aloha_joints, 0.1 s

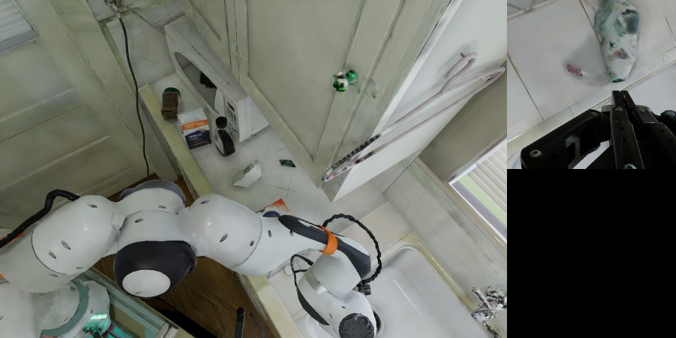R joints -35 60 -31 -84 72 133 40, 428 -609 67, 42 1 -91, 54 -81 24, 0. Camera 182 -440 1084, 39 23 -89, 50 -87 0
[-0.619, 1.048, -0.537, -1.460, 1.253, 2.313, 0.696, 0.00]

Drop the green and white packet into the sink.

[-0.618, 1.054, -0.537, -1.441, 1.251, 2.307, 0.722, 0.48]
